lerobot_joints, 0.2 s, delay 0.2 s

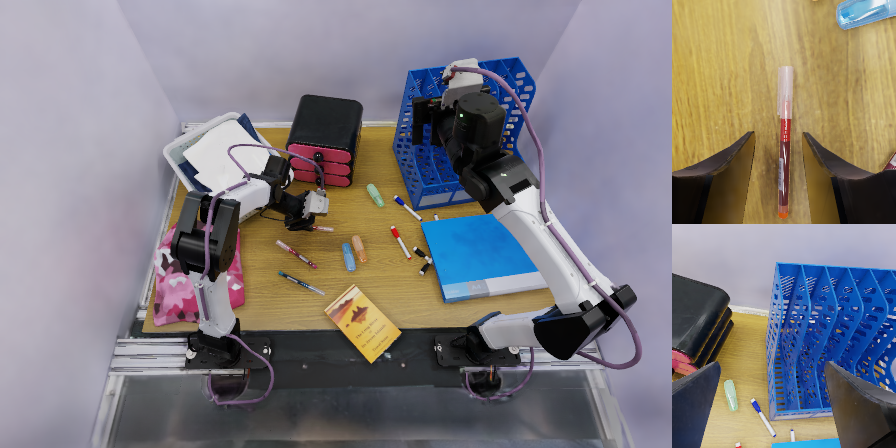R joints 28 77 88 -22 24 -4, 393 -173 414, 98 7 -18, 9 -99 14, 84. L joints -17 112 70 -30 44 76, 356 106 41, 1 -72 -69, -99 11 -13, 39. Camera -170 42 962, 49 0 -87, -1 -100 0
{"right_j1.pos": 28.1, "right_j2.pos": 77.1, "right_j3.pos": 88.2, "right_j4.pos": -22.0, "right_j5.pos": 24.1, "right_j6.pos": -3.6, "right_grip.pos": 100, "left_j1.pos": -16.6, "left_j2.pos": 111.7, "left_j3.pos": 69.5, "left_j4.pos": -30.3, "left_j5.pos": 44.1, "left_j6.pos": 75.7, "left_grip.pos": 46}

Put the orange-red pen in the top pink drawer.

{"right_j1.pos": 28.1, "right_j2.pos": 77.1, "right_j3.pos": 88.2, "right_j4.pos": -22.0, "right_j5.pos": 24.1, "right_j6.pos": -3.6, "right_grip.pos": 100, "left_j1.pos": -17.8, "left_j2.pos": 114.2, "left_j3.pos": 66.5, "left_j4.pos": -24.1, "left_j5.pos": 43.4, "left_j6.pos": 74.6, "left_grip.pos": 45}
